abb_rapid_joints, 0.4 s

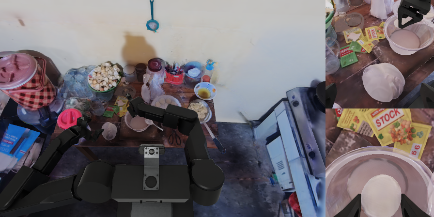R joints -64 -4 83 -70 -63 -37 76, 484 126 126, 19 12 -97, 59 -81 2, 46. L joints -28 -69 15 118 67 -16 -32, 341 331 228, 66 -49 -57, -59 -80 0, 99. Camera -131 -30 1219, 51 -1 -86, 1 -100 1
T_ROB_R: MoveAbsJ [-64.4,-3.6,83.5,-70.0,-63.3,-36.5,75.9], vmax, fine, tool0;
T_ROB_R: g_MoveTo 46.3;
T_ROB_L: MoveAbsJ [-27.6,-69.3,15.4,117.8,66.6,-15.8,-31.8], vmax, fine, tool0;
T_ROB_L: g_MoveTo 99.2;

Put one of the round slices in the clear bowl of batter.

T_ROB_R: MoveAbsJ [-62.2,-5.2,88.3,-60.4,-67.2,-22.8,69.5], vmax, fine, tool0;
T_ROB_R: g_MoveTo 43.7;
